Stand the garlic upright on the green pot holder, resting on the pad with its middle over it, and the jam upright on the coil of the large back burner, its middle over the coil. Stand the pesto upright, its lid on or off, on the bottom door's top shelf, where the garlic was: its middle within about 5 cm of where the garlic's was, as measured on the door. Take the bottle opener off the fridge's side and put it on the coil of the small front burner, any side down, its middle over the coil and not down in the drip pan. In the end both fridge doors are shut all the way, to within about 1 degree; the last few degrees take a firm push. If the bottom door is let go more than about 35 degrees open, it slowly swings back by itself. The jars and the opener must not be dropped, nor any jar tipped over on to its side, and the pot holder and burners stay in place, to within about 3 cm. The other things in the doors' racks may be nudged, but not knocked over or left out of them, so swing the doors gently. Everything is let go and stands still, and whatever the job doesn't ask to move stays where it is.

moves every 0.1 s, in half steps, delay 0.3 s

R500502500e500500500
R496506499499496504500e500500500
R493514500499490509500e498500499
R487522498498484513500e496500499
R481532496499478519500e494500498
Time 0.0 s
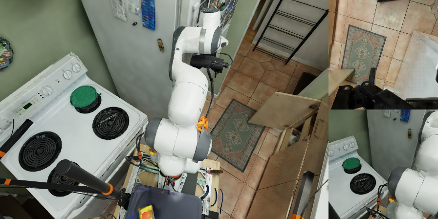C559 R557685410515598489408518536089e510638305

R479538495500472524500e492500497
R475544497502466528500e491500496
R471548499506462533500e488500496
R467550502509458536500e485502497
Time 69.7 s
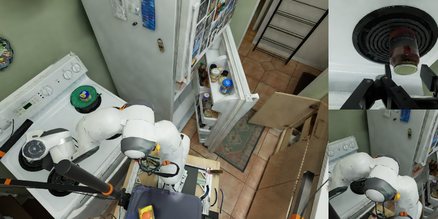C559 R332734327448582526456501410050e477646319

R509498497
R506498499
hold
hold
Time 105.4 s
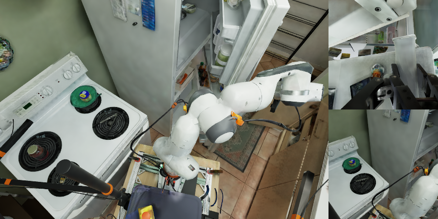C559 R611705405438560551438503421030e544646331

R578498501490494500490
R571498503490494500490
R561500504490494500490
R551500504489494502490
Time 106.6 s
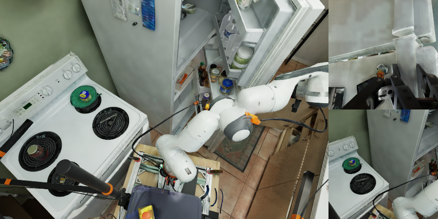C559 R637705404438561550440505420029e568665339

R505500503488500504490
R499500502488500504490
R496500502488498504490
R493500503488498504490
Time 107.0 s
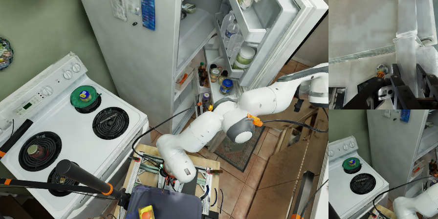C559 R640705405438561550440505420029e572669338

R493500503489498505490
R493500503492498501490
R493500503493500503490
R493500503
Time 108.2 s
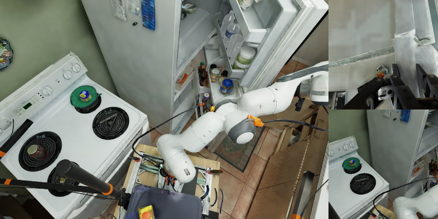C559 R640705405437562547440500420029e574672339

R505504503503500495513
R506504502
R507504500
R507504500
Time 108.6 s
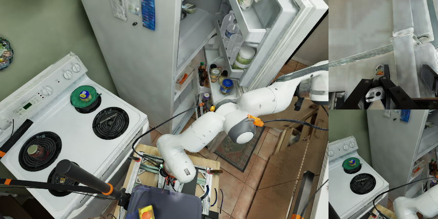C559 R639705405436562546441498420056e574672339

R504504501
R503504500
hold
hold
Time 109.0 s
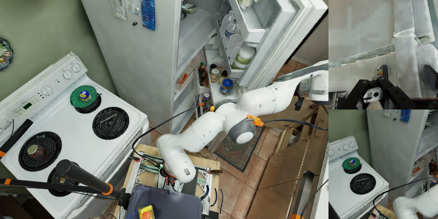C559 R639705405437562546440499420058e574672339

hold
R516478474496512499530
R535456446493526500530
R540448440483536500527
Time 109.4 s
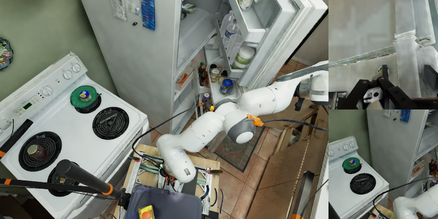C559 R640705405437562547440500420058e573671339

R536446445474544502518
R529454459467546502510
R523462474464546502500
R520470482464546502500
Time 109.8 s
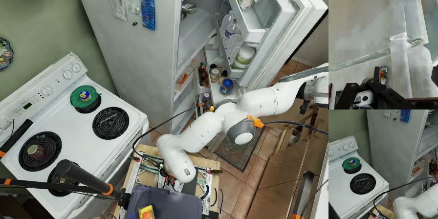C559 R644701398444566550432498426083e572668337

R521474483464546502500
R523474482464548502500
R524474480464548502500
R525472478464548502500
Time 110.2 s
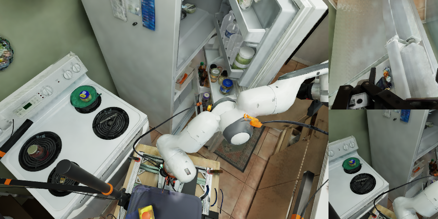C559 R649695392456575549418489444088e567663335

R525472478464548502500
R521472480463550501500
R520470482464550499500
R497460491466550496500
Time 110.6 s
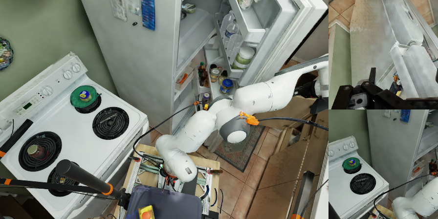C559 R652691387467583544408481466088e563659335

R472452498470552494500
R439444504474554492500
R411438509479556492500
R390436511486556492500
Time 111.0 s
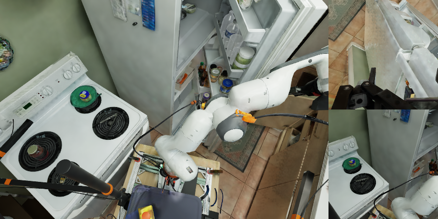C559 R654687382478591536403479491088e558656335

R381438510489556492500
R378440510491556491500
R378438510492556490500
R380434514494556488500
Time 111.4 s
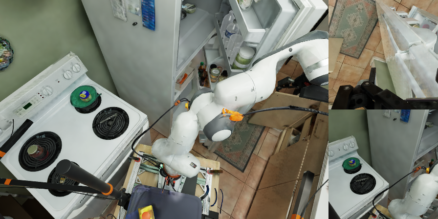C559 R645678381493597525403488520088e541645331

R383430514493556485500
R395434524499554480500
R407438535504552473500
R434454532506542477500
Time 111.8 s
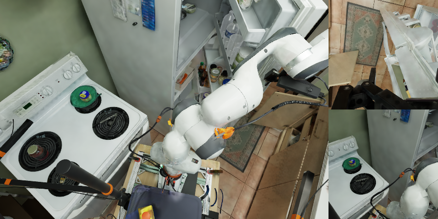C559 R628671381503599517410496543088e527639313

R443462540509540472500
R451466549514540466500
R467474540512534472500
R459472545515534471500
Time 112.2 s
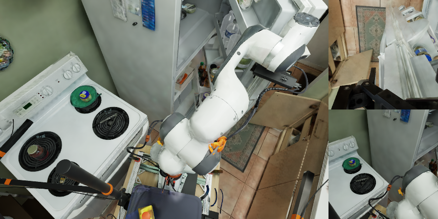C559 R614664385517598514420505559088e519639301

R458468546517538468500
R472470537514532473500
R463468542516534470500
R462466547518538467500
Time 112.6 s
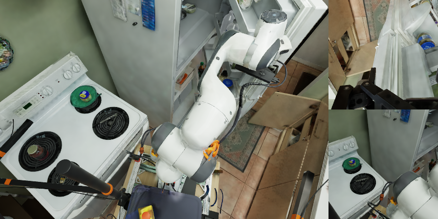C559 R607662393533593516428513569088e513639294

R475470536517534473500
R467468543516534470500
R468466549518536467500
R481468538517532473500
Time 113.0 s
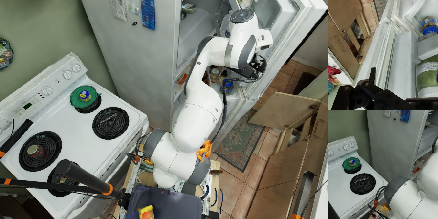C559 R600659400548586517439519577088e508640291

R479476544522530472500
R482478546529528469500
R486486549540526464500
R485494550544522462500
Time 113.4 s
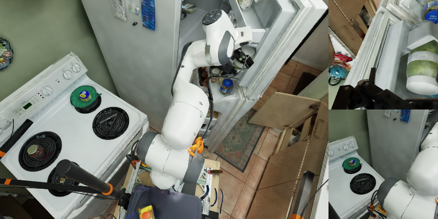C559 R592657407562577516450524583088e503641291

R494494530536518474500
R498496523533516477500
R502490521534516480500
R503486524535516478500
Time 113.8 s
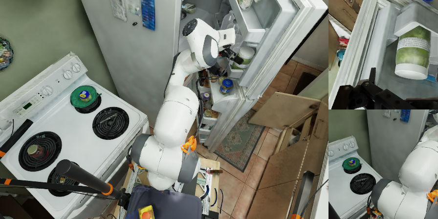C559 R588657416576562521459519589088e499642290

R505486518528514485500
R506484516524514487500
R510480514522512489500
R512478518524512487500
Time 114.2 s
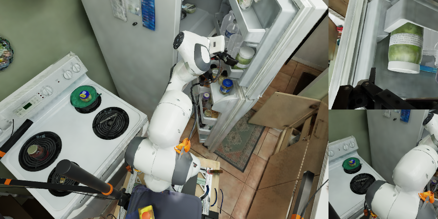C559 R585659419583550526463513592088e495643289

R512478518525512488500
R511480520525512488500
R511478520525512488500
R512476514521512490500
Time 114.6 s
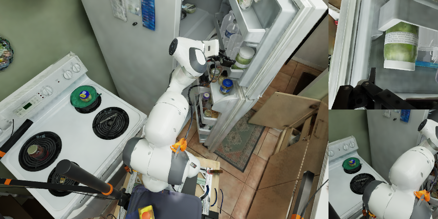C559 R584660421586543528465509593088e492643289

R516474509518510495500
R518472505516510499500
R519470504513510499500
R519470504513510499500
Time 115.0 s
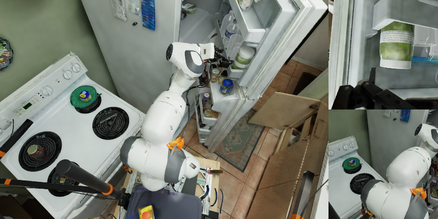C559 R583662423588536530466506594088e490644290

R518470505513510499500
R517472507510508500500
R512478511507506500500
R506486512
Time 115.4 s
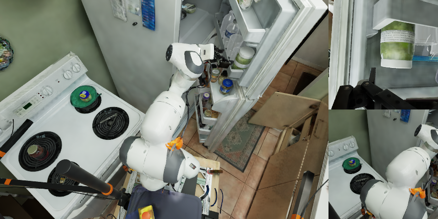C559 R583661423589535529467504594088e489644291

R505496511
R503502509
R502506504
R500504500
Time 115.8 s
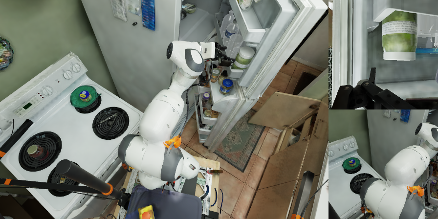C559 R585657423590533528470500595088e488644292

R500502497
R497500493
R497500493
R496500495
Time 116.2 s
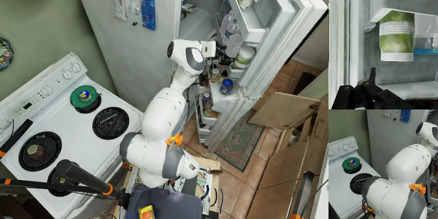C559 R585658425590534528470500595088e489643294

R496500495
R497500498
R497500498
R497500498
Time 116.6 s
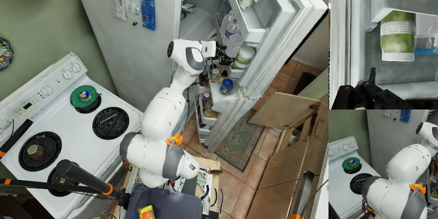C559 R585658424590534528470500596088e489643294

R497500498
R519504508500496500500
R543506518
R564510527
R581510537500492500500
R582512540500494500500
R576514538
R565514536501498498500
R559514534501500498500
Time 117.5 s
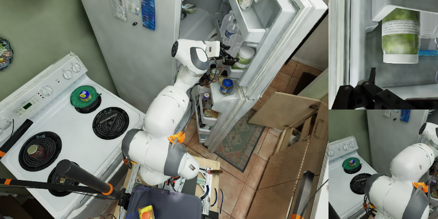C559 R591659426590535528470500595088e491642296

R559514531
R555514529504500498500
R546510525
R542508524504500498500
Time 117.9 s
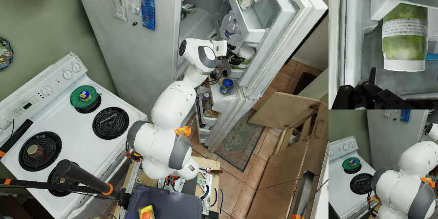C559 R599661428590535526471501596088e495640302

R538506522
R536506522
R535508520501498498500
R529506518
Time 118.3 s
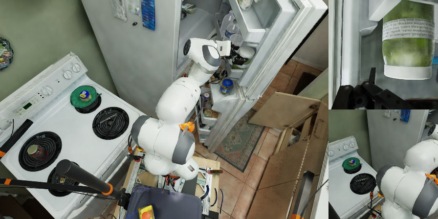C559 R604663430590535525473501596088e498639306

R529506518
R529506518502498497500
R529506518
R525504517
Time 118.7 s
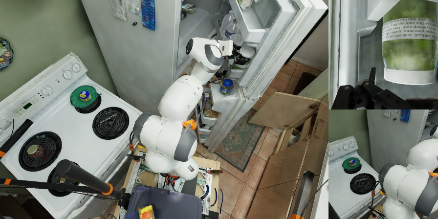C559 R607664431590535524474501597088e500639308

R520504514
R515502513
R514500512
R514500512
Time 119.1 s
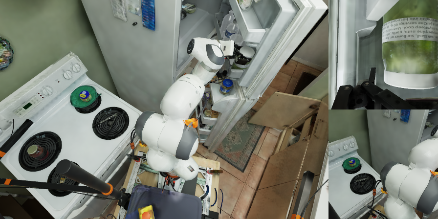C559 R609665431591535523475501597088e501638309

R514500512
R512502511503498500460
R509504509502498501460
R504502505500500500460
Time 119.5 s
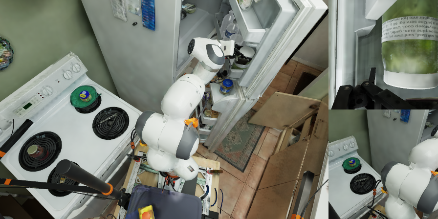C559 R610665432591534524475501597088e501638309

R503502500500500500460
R500502500500500500460
R500502500500500500460
hold
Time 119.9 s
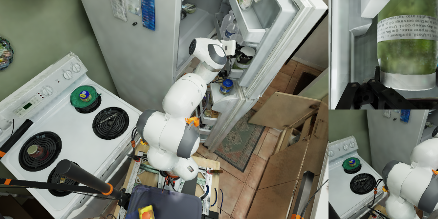C559 R611665433591534525474500596077e502638310

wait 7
R496494499498500496490
R492488497499500492490
R485480497498498486490
R481472496498496482490
R472466495499492477490
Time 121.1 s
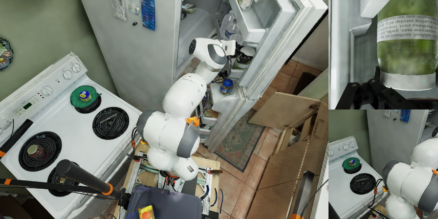C559 R611665433591533525474500596077e502638311

R465462495498488474490
R460456491499484473490
R458452487501482471490
R457448485501482471490
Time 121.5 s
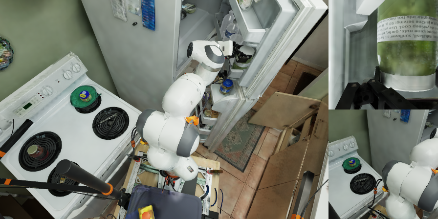C559 R610664435592527527471504596077e501638311

R455442484500482468490
R458442480501484471490
R462440478499486473490
R466440476500486476490
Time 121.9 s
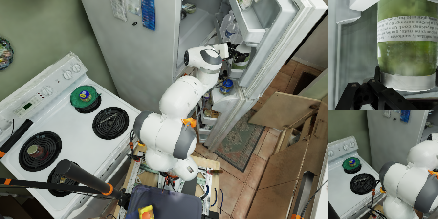C559 R606663437592517536462509592077e499639309

R469440474499486477490
R472438473499486477490
R475438473499486477490
R475436473499486477490
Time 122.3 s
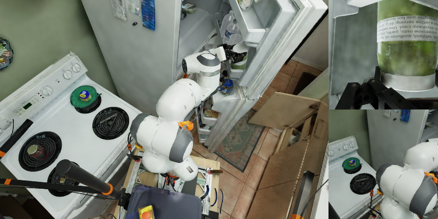C559 R602663438589510544455515588077e496639307

R475436473499486477490
R475434473500486476490
R474432474502486477490
R474432474502486477490
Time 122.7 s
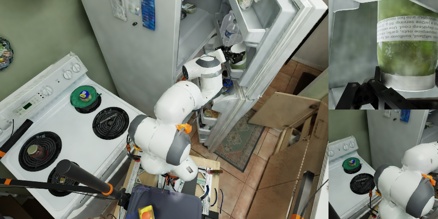C559 R599662438585506552448522583077e495640305

R471432475502486477490
R469432478502486477490
R469430478503484478490
R468430480503484478490
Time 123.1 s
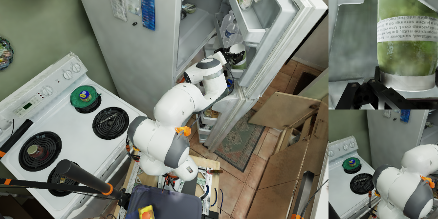C559 R598662438581502558444529577077e494640304

R469428478503484478490
R466426479504486476490
R462422478506488477490
R457414477509494480490
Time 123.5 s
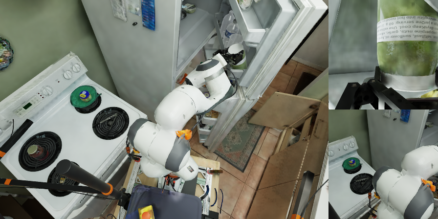C559 R595662438576499565439536571077e495640301

R454408475511498484490
R453404472513502485490
R452402471515506486490
R453402470514510488490
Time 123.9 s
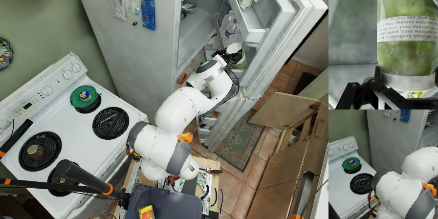C559 R593660437572497570437541566077e495641298

R456402469514512490490
R462400466513514492490
R468396465513516495490
R460404463512518501490
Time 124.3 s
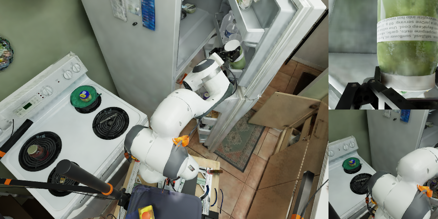C559 R588655437572494569438539568077e492642296

R453412462512518504490
R454422465510514502490
R451436468509512501490
R457448467507512500490
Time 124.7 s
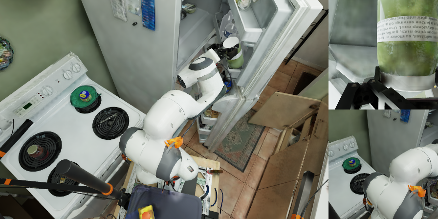C559 R585649435576495564441534573077e487644295

R462452466507512500490
R465452466506512499490
R469450464507512497490
R474452460508514499490
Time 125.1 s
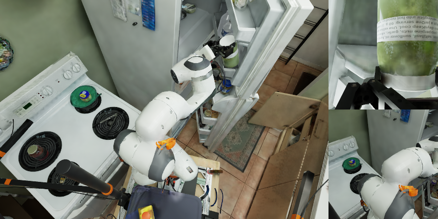C559 R579647435579498561442528576077e482646295

R478452458508514499490
R480452459508514499490
R483452461507510497490
R486454464505510493490
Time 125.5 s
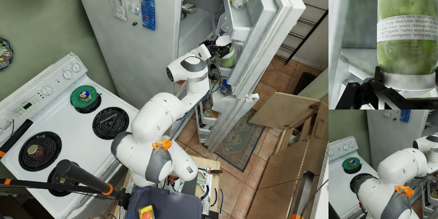C559 R575647435580501560442526577077e480647294

R490454466505508493490
R490454466505508493490
R491454467503508492490
R491454467503508492490
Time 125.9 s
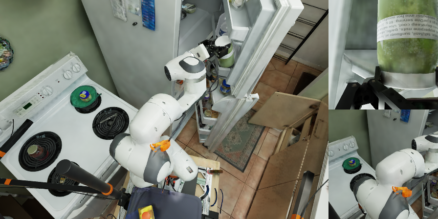C559 R574647434581502559443524578076e478648293

R492456470503508492490
R493462475502506494490
R499474484502502497460
R499484494501500498460
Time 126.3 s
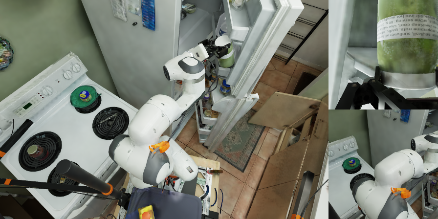C559 R574645432582501557444524580076e478648291

R503496502500498500460
R506508509499498502460
R506510512
R506510512
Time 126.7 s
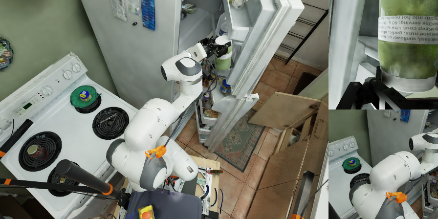C559 R572640429583497555447524581074e476650289

R505508511
R503504509
R500500507
R498496506
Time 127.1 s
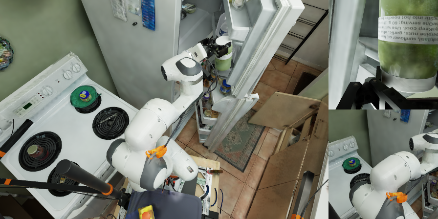C559 R573641429584498555447524581074e476650289

R497494505
R497494505
R486494512504500508490
R478496521510504517490
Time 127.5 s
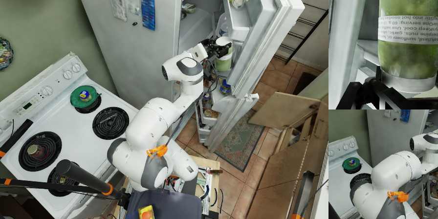C559 R574642429584499555447524581074e477650289

R469500527513506526490
R465504529511510530490
R465530532509512528490
R468552532509512528490
